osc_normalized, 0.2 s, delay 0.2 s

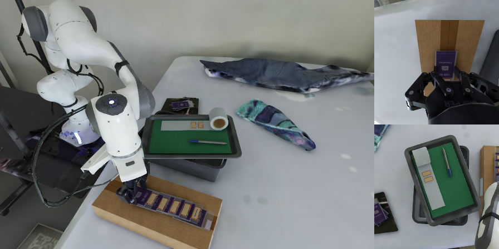R 534 -345 99, 5 -2 -100, 5 100 -1, 56. Camera 805 -671 714, -25 73 -64, 95 32 0

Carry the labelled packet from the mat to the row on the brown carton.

[0.000, 0.000, -0.023, 0.008, -0.001, 0.002, -0.03]
